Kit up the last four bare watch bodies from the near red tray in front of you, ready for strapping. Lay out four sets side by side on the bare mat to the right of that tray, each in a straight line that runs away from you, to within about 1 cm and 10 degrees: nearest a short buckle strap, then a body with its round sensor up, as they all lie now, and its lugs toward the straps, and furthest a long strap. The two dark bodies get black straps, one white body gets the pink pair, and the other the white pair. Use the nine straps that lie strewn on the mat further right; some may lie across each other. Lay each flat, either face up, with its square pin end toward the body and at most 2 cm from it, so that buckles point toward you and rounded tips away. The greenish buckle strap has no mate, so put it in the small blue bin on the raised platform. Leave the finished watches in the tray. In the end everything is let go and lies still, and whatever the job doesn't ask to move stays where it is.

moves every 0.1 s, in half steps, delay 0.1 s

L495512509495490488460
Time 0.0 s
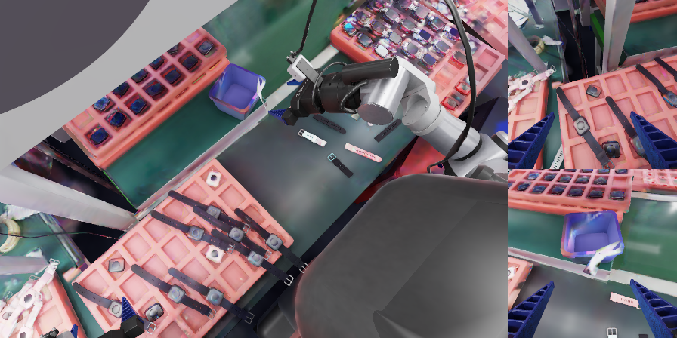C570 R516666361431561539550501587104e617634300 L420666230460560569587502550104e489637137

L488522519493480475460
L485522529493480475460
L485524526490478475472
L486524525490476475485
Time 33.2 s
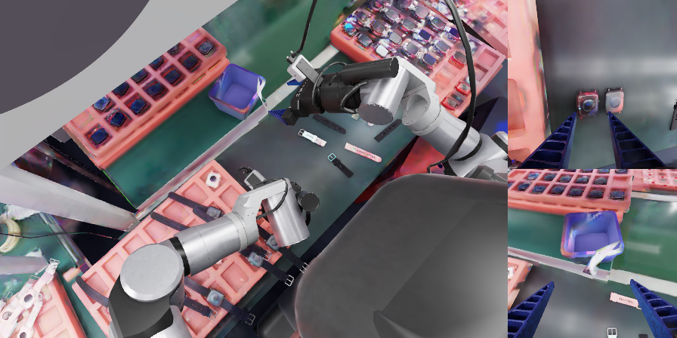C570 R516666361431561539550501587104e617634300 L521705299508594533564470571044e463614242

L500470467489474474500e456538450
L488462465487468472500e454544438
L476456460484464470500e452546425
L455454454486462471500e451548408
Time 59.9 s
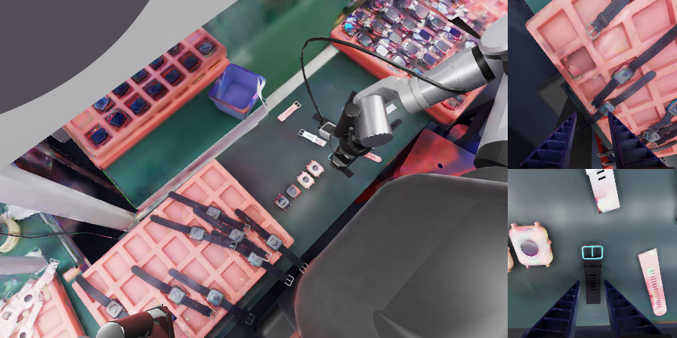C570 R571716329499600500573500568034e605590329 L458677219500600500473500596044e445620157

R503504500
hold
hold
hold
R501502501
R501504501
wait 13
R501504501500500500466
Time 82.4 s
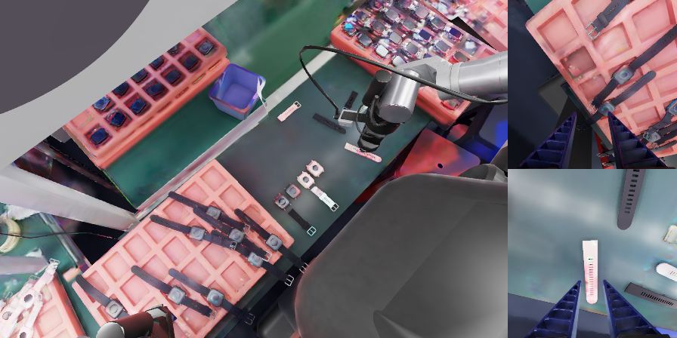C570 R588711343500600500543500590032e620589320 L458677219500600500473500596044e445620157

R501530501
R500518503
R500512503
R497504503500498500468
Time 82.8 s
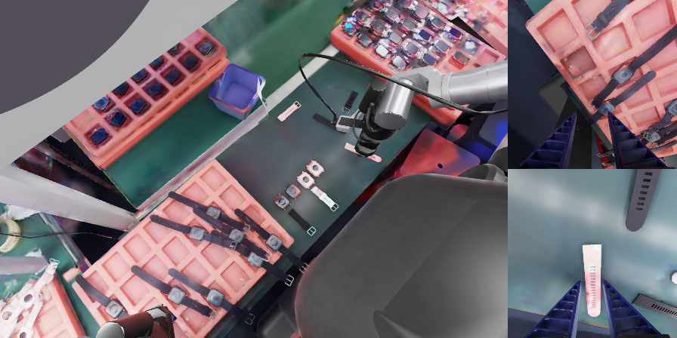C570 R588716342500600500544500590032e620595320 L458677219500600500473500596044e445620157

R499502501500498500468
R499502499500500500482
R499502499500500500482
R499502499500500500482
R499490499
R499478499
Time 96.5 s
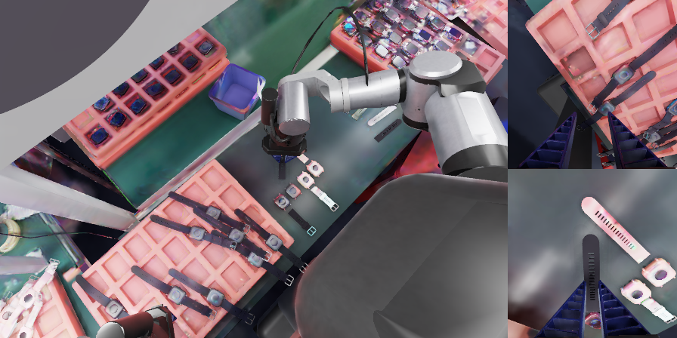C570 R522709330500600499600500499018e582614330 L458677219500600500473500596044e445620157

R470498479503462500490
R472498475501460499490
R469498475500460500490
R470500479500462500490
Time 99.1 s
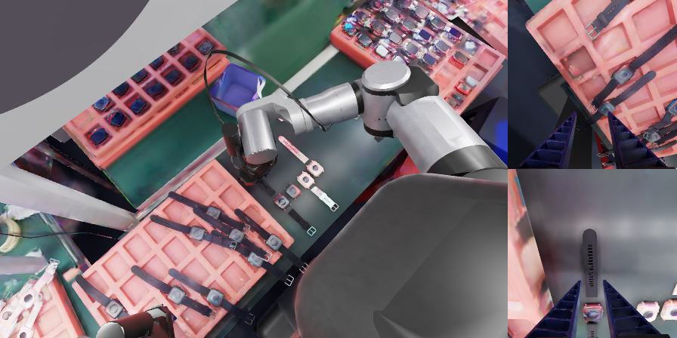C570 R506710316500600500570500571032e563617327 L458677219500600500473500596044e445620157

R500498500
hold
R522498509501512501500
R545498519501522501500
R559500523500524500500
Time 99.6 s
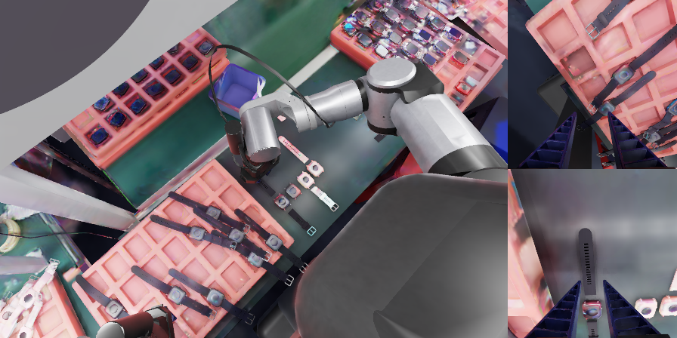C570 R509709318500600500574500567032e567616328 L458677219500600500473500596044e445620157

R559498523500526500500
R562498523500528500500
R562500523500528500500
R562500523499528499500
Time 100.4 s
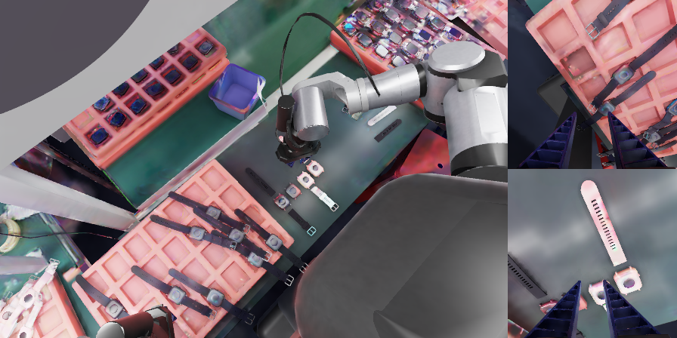C570 R535708329500600500595500532032e591609330 L458677219500600500473500596044e445620157

R564498525500528500500
R564498525500528500500
R561500525500528500500
R564500525500528500500
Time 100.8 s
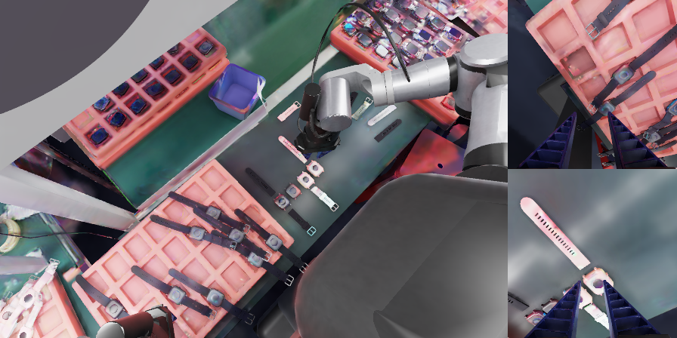C570 R549708335500600500600500509032e603602329 L458677219500600500473500596044e445620157

R564498525500528500500
R564498527500528500500
R564500527500530500500
R565500529501530499500
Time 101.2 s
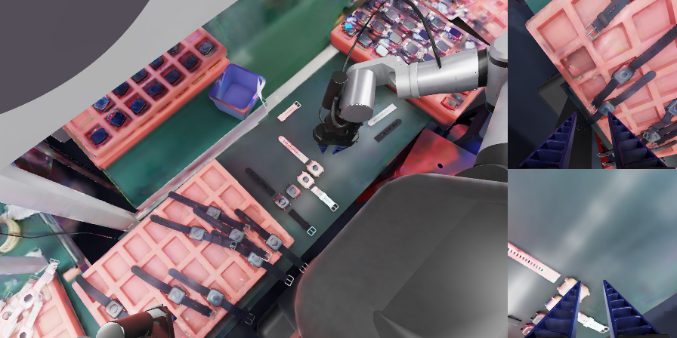C570 R562708340500600500599500489032e610596326 L458677219500600500473500596044e445620157

R565500529501528499500
R565498529500528500500
R565498529500530500500
R565500529501530499500
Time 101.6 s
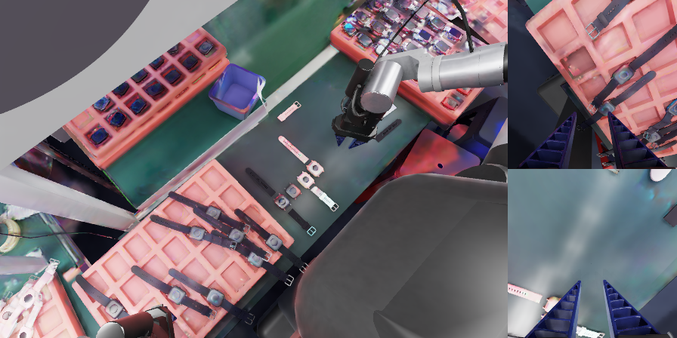C570 R574708344500600499596500470032e615591324 L458677219500600500473500596044e445620157

R565500529501528499500
R567500530501528499500
R567500530501528499500
R568498529501528499500
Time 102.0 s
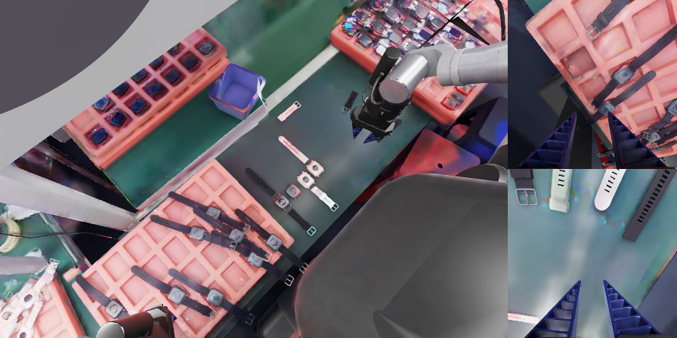C570 R587708350500600500587500451032e618587322 L458677219500600500473500596044e445620157

R568498529501528499500
R567498530501528499500
R563500529501526499500
R541498520503516500500
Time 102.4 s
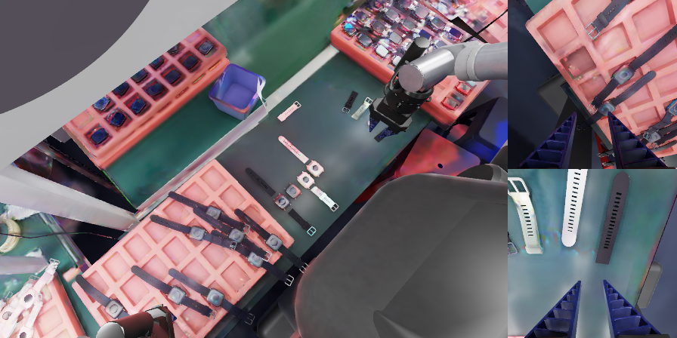C570 R601708356500600500574499433032e620586320 L458677219500600500473500596044e445620157

R532498515501514501500
R531498514500514500500
R534500516500514497500
R522500511500510500500
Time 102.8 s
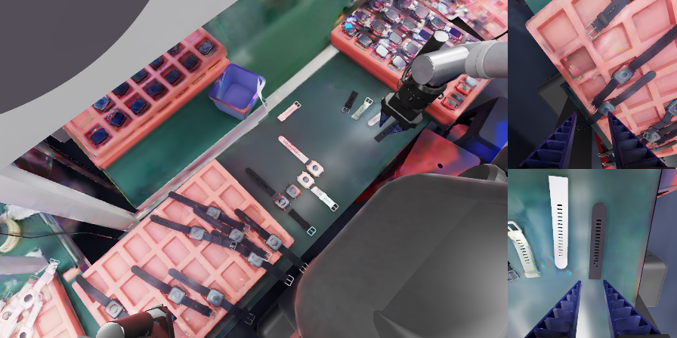C570 R608707359500600500567500426032e620586320 L458677219500600500473500596044e445620157

R515500508
R514500505500506500500
R512500505500506500500
R512500505500506500500
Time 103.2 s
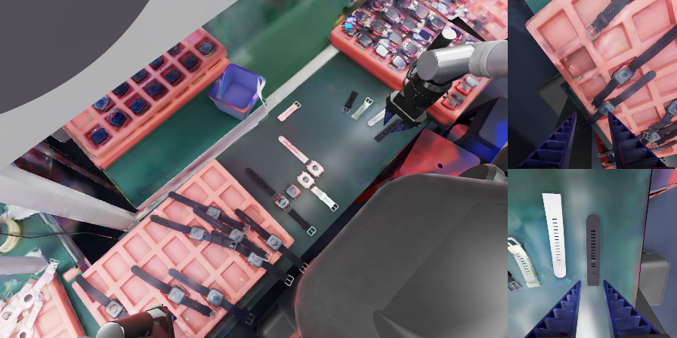C570 R610707360500600500564500423032e621587320 L458677219500600500473500596044e445620157

R512500505
R513500506500504500500
R512500505500506500500
R506500502
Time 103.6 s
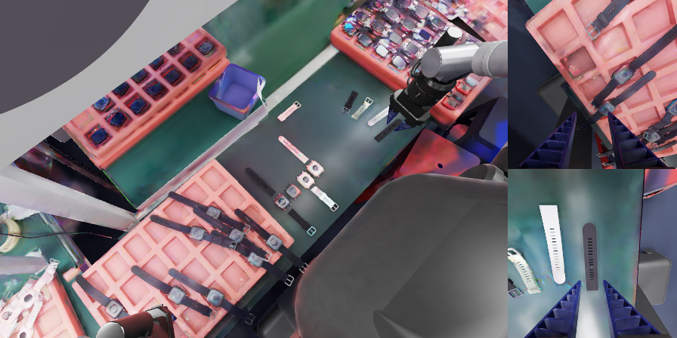C570 R613707361500600500561500421032e621588320 L458677219500600500473500596044e445620157

hold
hold
hold
R497522500500496500500
R493544502500492500500
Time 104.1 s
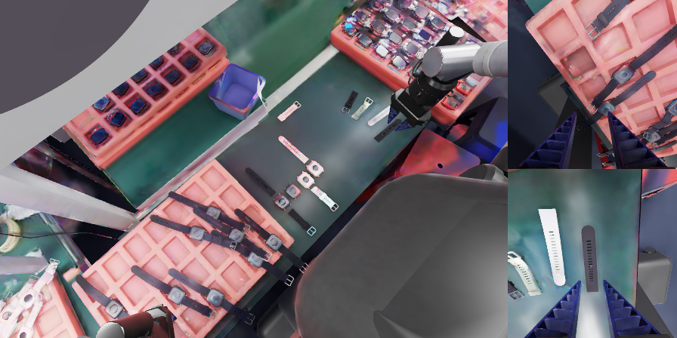C570 R614708361500600500561500421032e621589320 L458677219500600500473500596044e445620157

R492544500
R497530503
R502518504
R500512503
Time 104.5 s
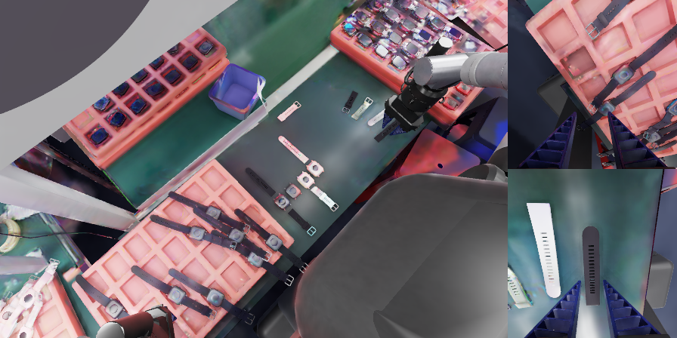C570 R612716361500600500563500422032e620596320 L458677219500600500473500596044e445620157

R501504501500498500468
R500502500500498500468
R499502499500500500482
R499502499500500500482
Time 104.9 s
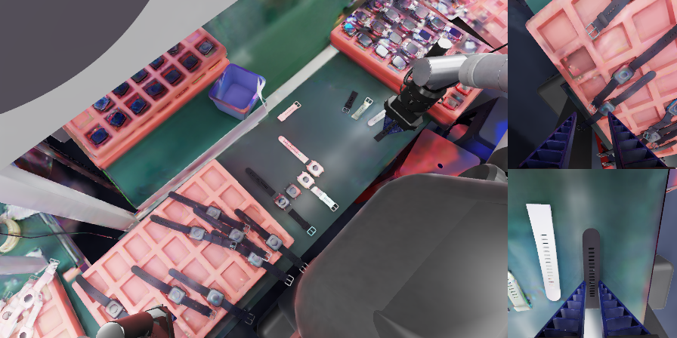C570 R613717362500600500564500423018e620596320 L458677219500600500473500596044e445620157

R499502499500500500482
R499490499
R500476500
R501462501
R500454500
R499472499
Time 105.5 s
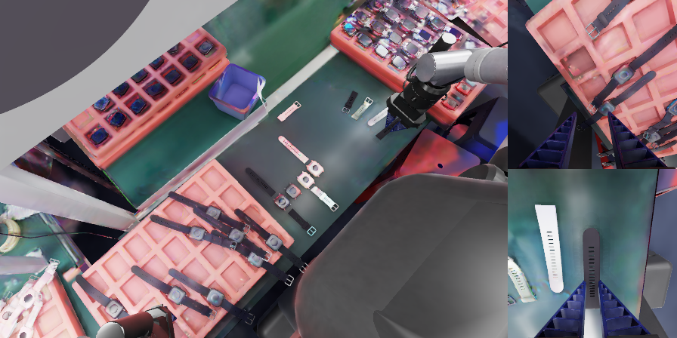C570 R613711362500600500564500423018e620592320 L458677219500600500473500596044e445620157

R499492499
hold
hold
hold
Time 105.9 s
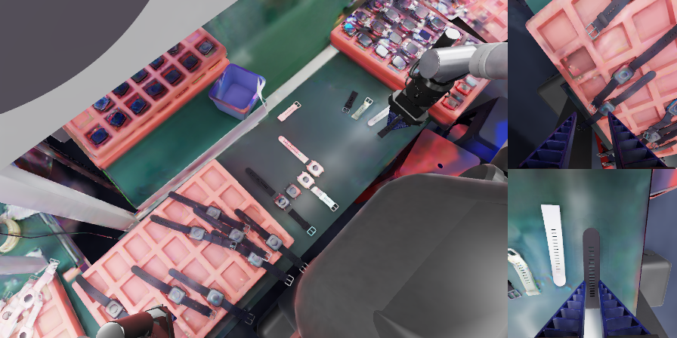C570 R612709362500600500564500423018e621589320 L458677219500600500473500596044e445620157

R480498490500490500490
R458498484500480500490
R439498481500472500490
R434498478500470500490
R431498476500468503490
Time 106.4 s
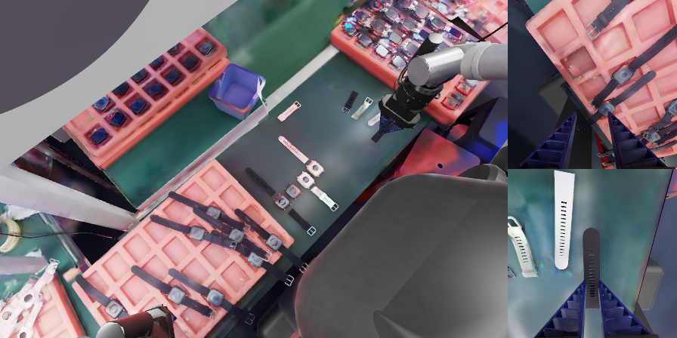C570 R604709358501600500575499433018e620588320 L458677219500600500473500596044e445620157

R431498476500468503490
R433498476500470500490
R432498474500470500490
R430500473499468501490
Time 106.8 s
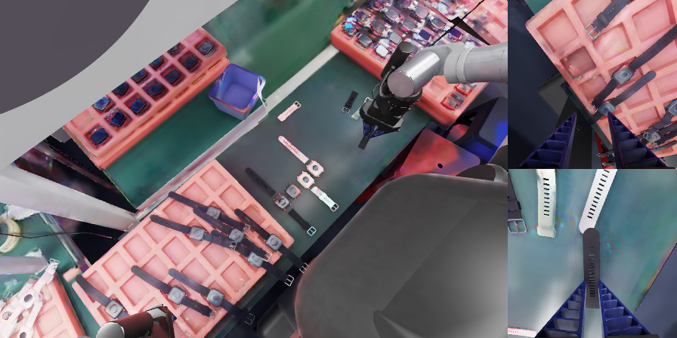C570 R591709353501600501588500452018e618588322 L458677219500600500473500596044e445620157

R430500473499468501490
R431498476499468501490
R431496476500468503490
R431498476501468501490
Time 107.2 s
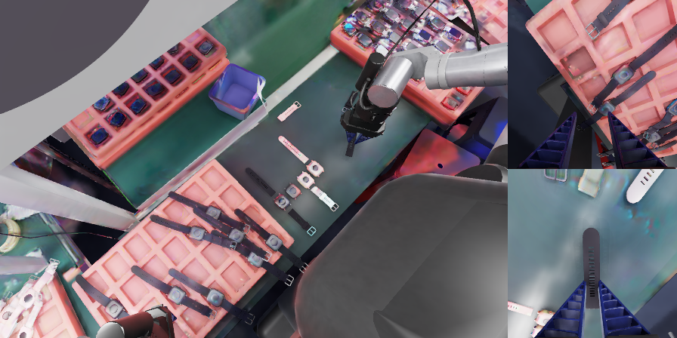C570 R578709347501600500596499474018e615592324 L458677219500600500473500596044e445620157

R431498476500470500490
R431498476499470501490
R432498477500468503490
R433498476501468501490
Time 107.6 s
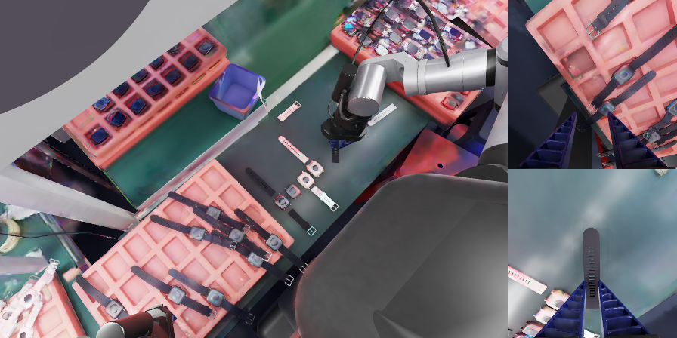C570 R564709342500600500600500496018e610597326 L458677219500600500473500596044e445620157

R433498476500468500490
R433498476500468500490
R432498477500468500490
R433498476500468500490
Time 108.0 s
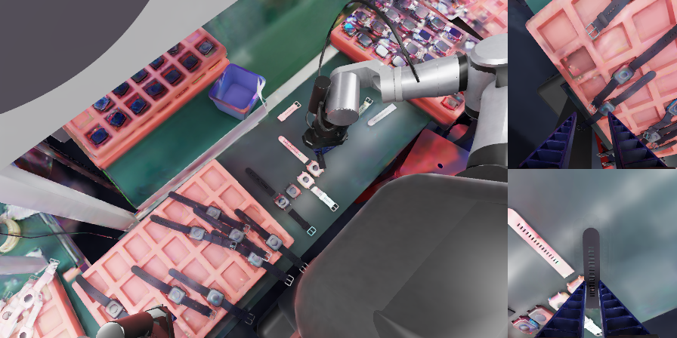C570 R549709336500600500598500522018e602604329 L458677219500600500473500596044e445620157

R434498478501470501490
R436498478500470500490
R436498478500468500490
R435498480501468501490
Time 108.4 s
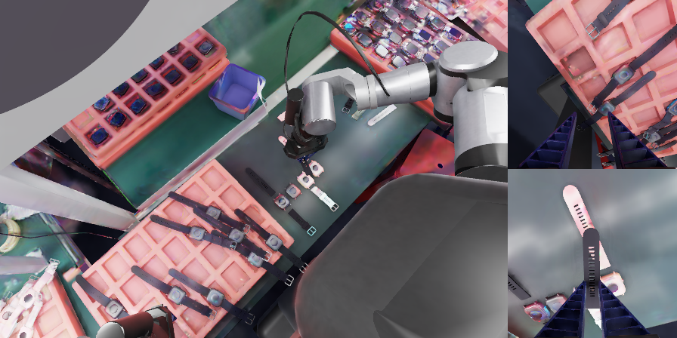C570 R537709331500600500591500541018e593609330 L458677219500600500473500596044e445620157

R435498480500470500490
R435502480500470500490
R435504480501470501490
R447516482500472500490
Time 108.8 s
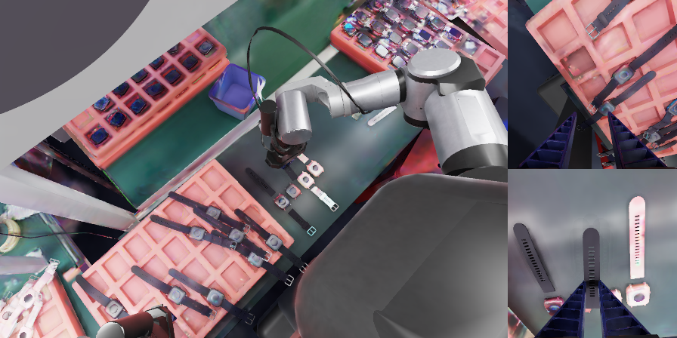C570 R524709326500600500579500561018e581614330 L458677219500600500473500596044e445620157

R454526486500478500490
R476518494501488499490
R492514500
R498520506
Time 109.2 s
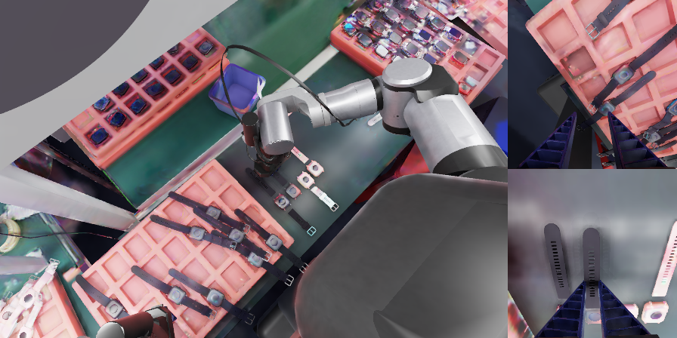C570 R516713323500600500571501571018e573617329 L458677219500600500473500596044e445620157

R499520501
R501514501
R503506503500500500515
R501502501500500500515
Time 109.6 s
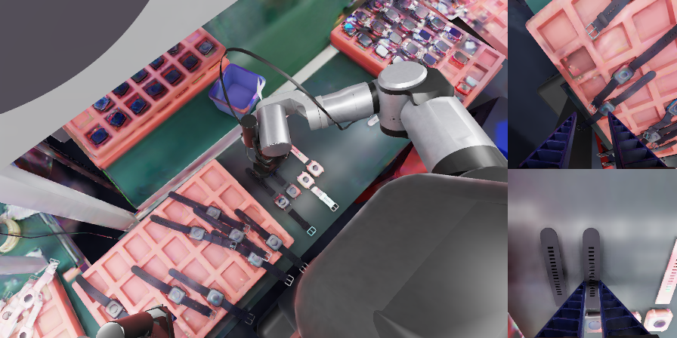C570 R516716323500600500571500571019e572619328 L458677219500600500473500596044e445620157

R501500501500500500512
hold
hold
hold
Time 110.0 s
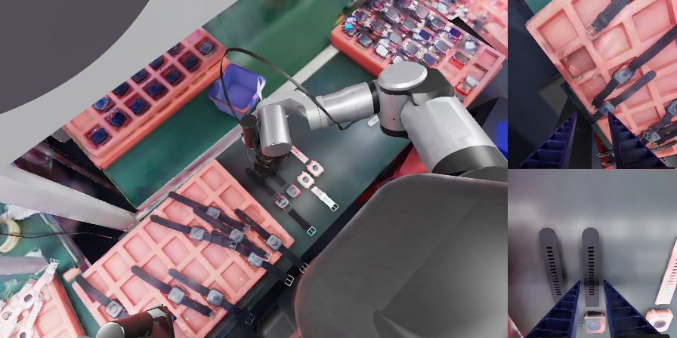C570 R516716323500600500571500571031e572619328 L458677219500600500473500596044e445620157

hold
R500490500
R500478500
R499462501
R496454502
R494470500
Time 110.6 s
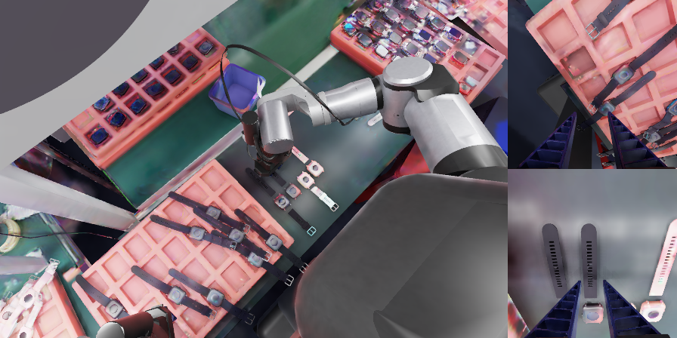C570 R517711323500600500571500571031e573617329 L458677219500600500473500596044e445620157

R494490500
hold
hold
R499476501503508500500
R499454501503516500500
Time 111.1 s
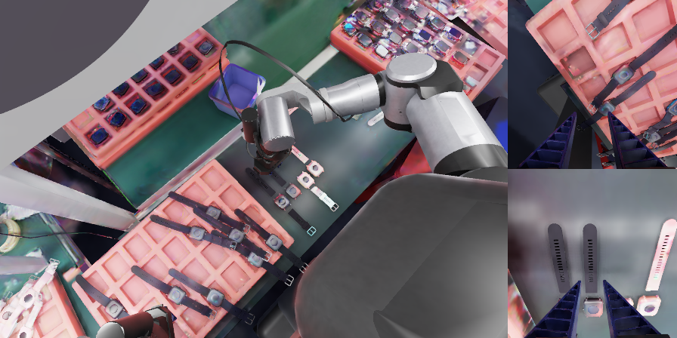C570 R516708323500600500571500570031e574614330 L458677219500600500473500596044e445620157

R511444515503522500500
R524446527503528500500
R538464542503530500500
R545480546503528500500
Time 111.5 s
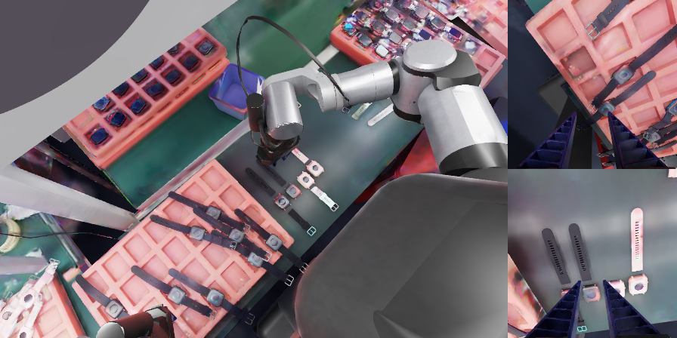C570 R520698328501600502583498556031e578609332 L458677219500600500473500596044e445620157

R552494547503526500500
R549498547503524500500
R551500548501524499500
R552500549503524500500
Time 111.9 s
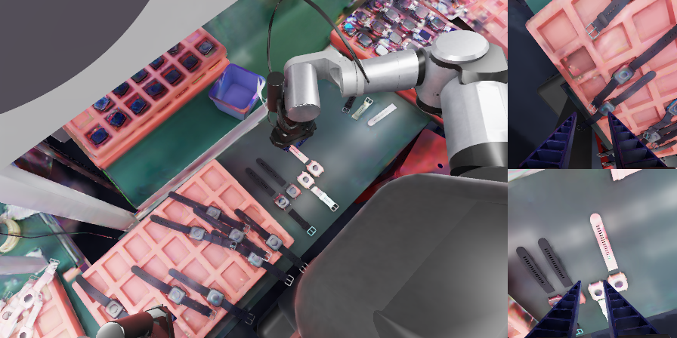C570 R530696337502600503592497540031e588605332 L458677219500600500473500596044e445620157

R554502551503524500500
R552502549503526500500
R551500551503526500500
R552502549503524500500
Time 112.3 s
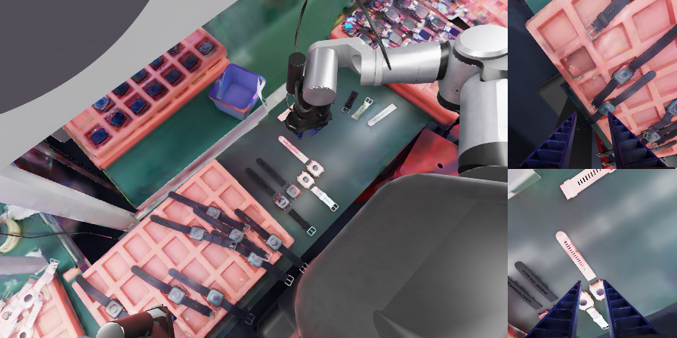C570 R541697348503600505597496523031e595601331 L458677219500600500473500596044e445620157

R553504552503524500500
R552506549503524500500
R553508552503526500500
R552512549503526500500
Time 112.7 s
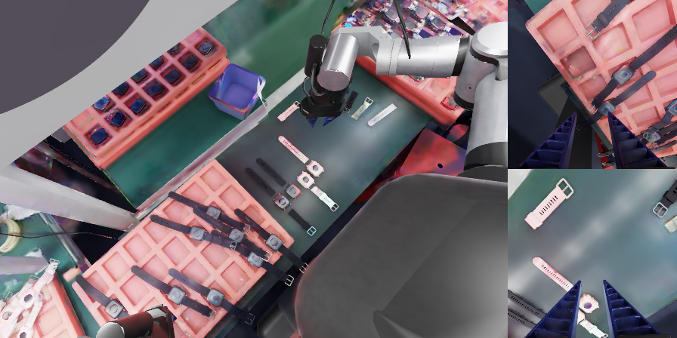C570 R551698358504600506600496506031e600599330 L458677219500600500473500596044e445620157

R554514551504524501500
R552514549504524501500
R552514549503524500500
R552516549501524501500
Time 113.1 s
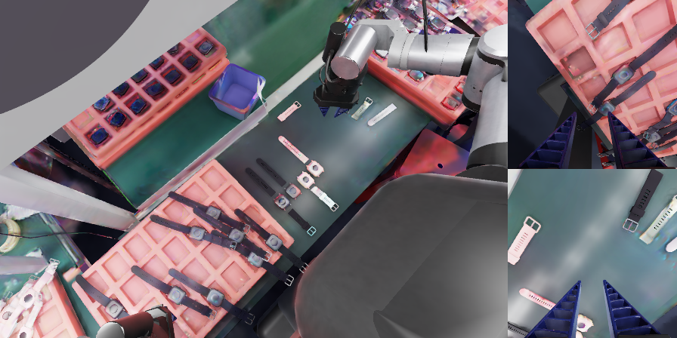C570 R563701369505600508599497486031e603599329 L458677219500600500473500596044e445620157

R552518549504526501500
R552516549504526501500
R549516547501524501500
R546514544503522500500
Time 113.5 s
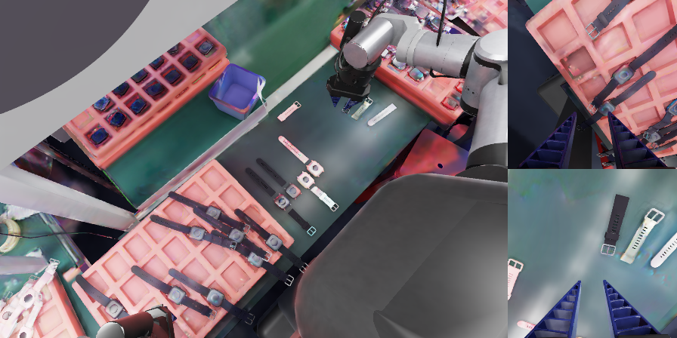C570 R572704378505599509596498471031e603601329 L458677219500600500473500596044e445620157

R532510531503516500500
R524508524501512501500
R520508523501512501500
R520504523503510500500
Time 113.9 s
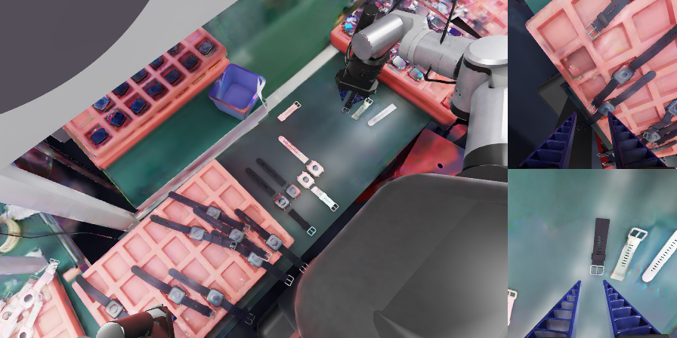C570 R580706385506599510591498460032e601605329 L458677219500600500473500596044e445620157

R514502518501508501500
R511502515501506501500
R508502509
R505502507501504501500
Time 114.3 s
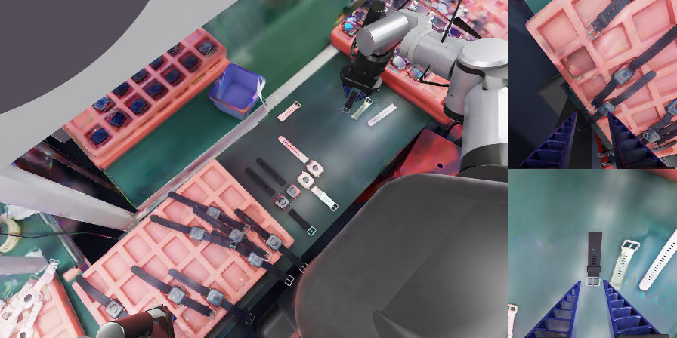C570 R583707387506599510590499456032e599606329 L458677219500600500473500596044e445620157

R505502510501506501500
R508504509
R508502509500504500500
R505500507
